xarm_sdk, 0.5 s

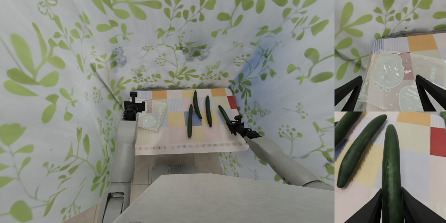R 468 -437 71, 73 21 -65, 27 -96 -1, 31. L 589 279 228, 77 6 -64, -3 -99 -13, 89. Base. Camera 161 58 961, 43 0 -90, -3 -100 -1
right.set_servo_cartesian([468.4, -436.9, 70.9, -179.0, -49.4, 14.7])
right.set_gripper_position(290)
left.set_servo_cartesian([589.2, 279.0, 227.5, -168.3, -49.3, -10.5])
left.set_gripper_position(841)
base.move(0.0, 0.0, 0.0)

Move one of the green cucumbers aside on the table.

right.set_servo_cartesian([467.6, -439.7, 58.9, -179.4, -49.3, 15.1])
right.set_gripper_position(0)
left.set_gripper_position(840)
base.move(-0.3, -0.3, 0.0)
